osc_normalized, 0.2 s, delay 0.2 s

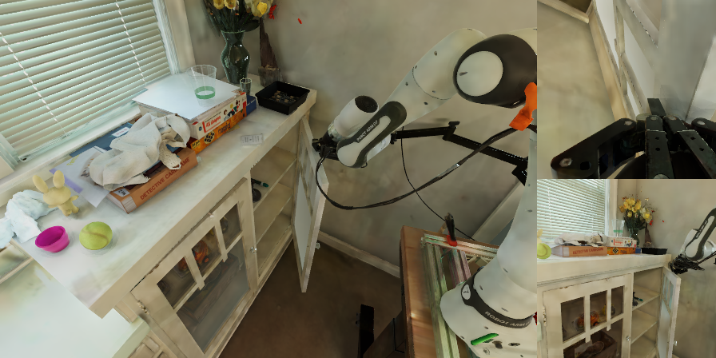R 475 -487 256, 34 -34 -88, 93 29 24, 0. Camera 427 396 932, 21 -69 -69, -96 -29 0

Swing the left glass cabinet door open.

[0.111, 0.115, 0.001, -0.061, 0.005, 0.144, 0.99]
